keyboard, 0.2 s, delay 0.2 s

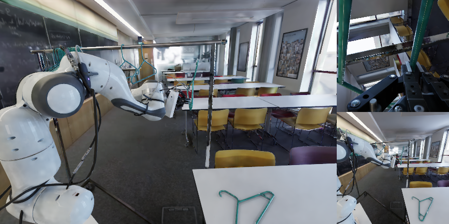R 107 235 923, 86 19 47, -25 97 7, 9. Camera 772, -1 31 95, 100 3 0

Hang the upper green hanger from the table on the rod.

> d1 r43 w8 l1 x9
